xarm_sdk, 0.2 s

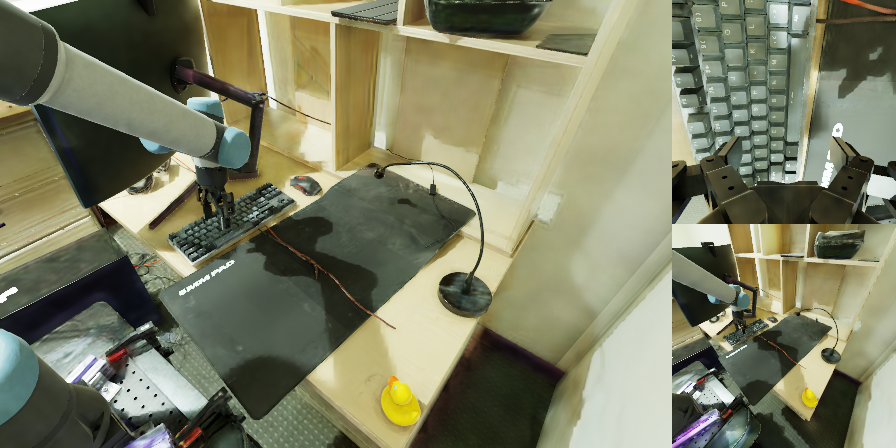R 478 198 78, -24 -10 -96, -8 -99 13, 77. Camera 106 -467 668, 61 45 -65, 60 -80 0
arm.set_servo_cartesian([478.2, 198.4, 77.7, 172.6, 13.4, -6.3])
arm.set_gripper_position(770)

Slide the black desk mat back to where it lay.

arm.set_servo_cartesian([373.3, 184.9, 72.2, 175.9, 18.8, -6.3])
